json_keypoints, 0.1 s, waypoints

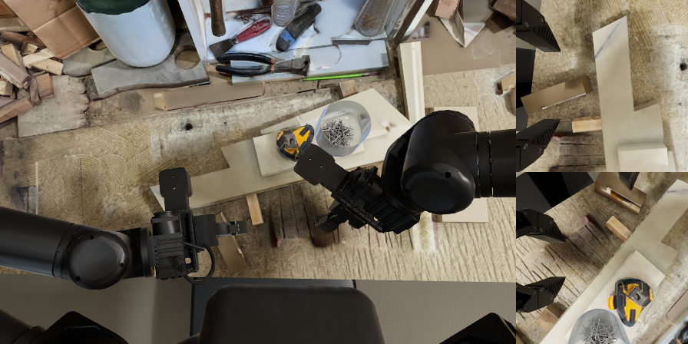R 268 -116 109, 7 14 -99, 82 -57 -2, 62. L 214 135 79, 8 -5 -100, 14 -99 6, 108. Camera 152 7 854, 25 4 -97, 2 -100 -4
{"right": {"points": [259.8, -132.6, 227.9, 234.5, -92.4, 110.4, 301.9, -138.9, 108.5]}, "left": {"points": [203.8, 141.5, 198.3, 222.9, 72.3, 82.8, 204.6, 198.6, 74.8]}}

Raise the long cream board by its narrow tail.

{"right": {"points": [259.9, -118.9, 224.3, 236.3, -77.8, 106.7, 300.9, -128.3, 104.7]}, "left": {"points": [209.8, 155.4, 198.5, 225.0, 82.7, 84.7, 221.4, 210.0, 74.6]}}
